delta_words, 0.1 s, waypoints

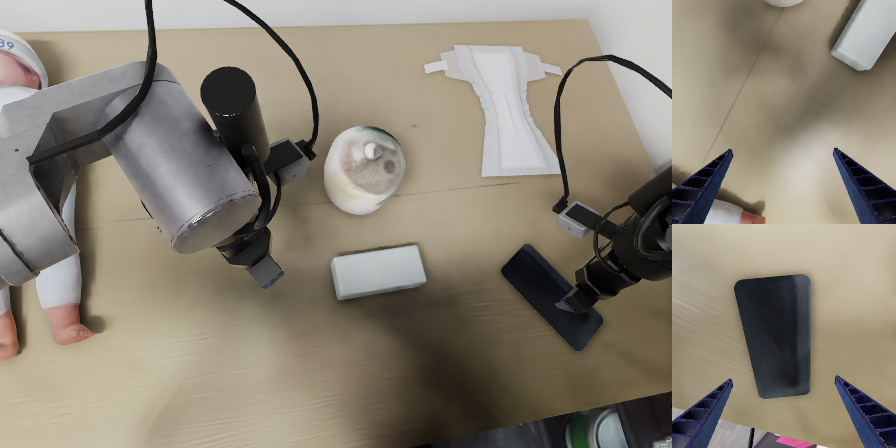R 510 632 157, 6 100 -2, 78 -4 63, 103. L -36 550 180, 15 98 15, 66 1 -75, 102. Camera 709, 15 93 35, 99 -16 0

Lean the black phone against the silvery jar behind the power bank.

R down 24 near 2 tipnear 5 ccw 2 tipright 2 L left 35 up 5 tipaway 1 ccw 4 tipright 1 open 1
